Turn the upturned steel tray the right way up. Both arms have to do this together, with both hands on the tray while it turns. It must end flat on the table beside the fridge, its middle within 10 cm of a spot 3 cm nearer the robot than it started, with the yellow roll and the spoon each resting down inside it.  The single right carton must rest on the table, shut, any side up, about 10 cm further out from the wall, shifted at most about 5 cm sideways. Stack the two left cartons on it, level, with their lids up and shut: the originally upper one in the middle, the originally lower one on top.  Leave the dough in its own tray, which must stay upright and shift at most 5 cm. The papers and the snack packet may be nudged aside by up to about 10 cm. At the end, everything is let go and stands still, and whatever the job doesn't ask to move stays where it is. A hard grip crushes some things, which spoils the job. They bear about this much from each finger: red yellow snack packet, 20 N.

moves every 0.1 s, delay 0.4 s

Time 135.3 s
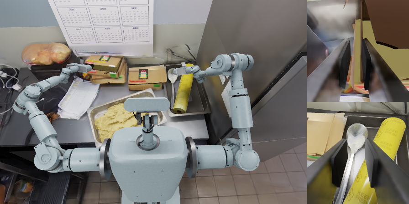C558 R554758481487576563598500519024e593632382 L368778514514564575598501481003e349684378

hold
hold
hold
hold
hold
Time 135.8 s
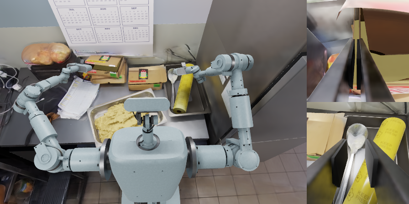C558 R554758481487576563598500519024e593632382 L369778514514564575598500481002e349683378

hold
L500496495
L500493490
L499493489
L500494488
L500495487
L500496490
L500496490
L500496488
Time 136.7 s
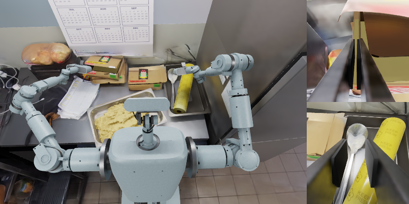C558 R554758481487576563598500519024e593632382 L369777508514565575598501481002e346681375

L500496487
L501496487
L500495487
L500496487
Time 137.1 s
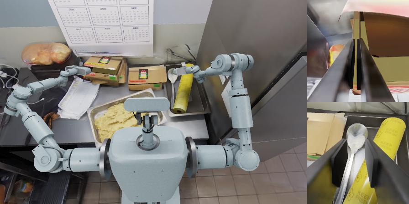C558 R554758481487576563598500519024e593632382 L369776504514565575598501481002e342678372

L502485479
L504474471
L515463481
L527457491
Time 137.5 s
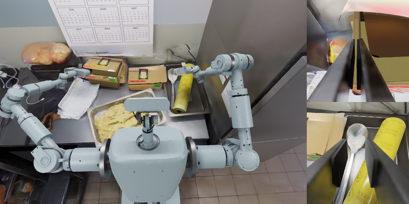C558 R554758481487576563598500519024e593632382 L369774498514565575598501481002e337674367

L518472497
L505491500
hold
hold
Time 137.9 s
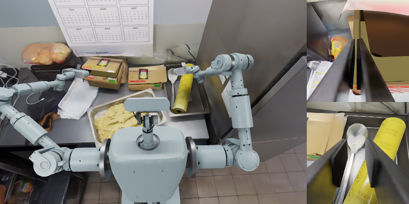C558 R554758481487576563598500519024e593632382 L374761489513565575598501482002e334664362

hold
L504499502e503499502
L515498504499499499499e512494509
L530498506498498499499e526487517
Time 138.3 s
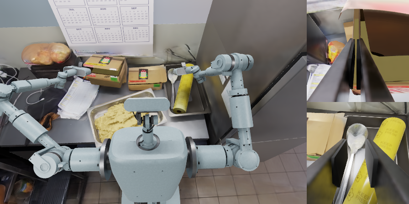C558 R554758481487576563598500519024e593632382 L376759488514565575598501481002e338658364

L545497508498498499499e539482524
L556497508498498499499e551479527
L563498506497497500499e563477528
L567499504498496500499e573478525
L570501500499496500499e579480520
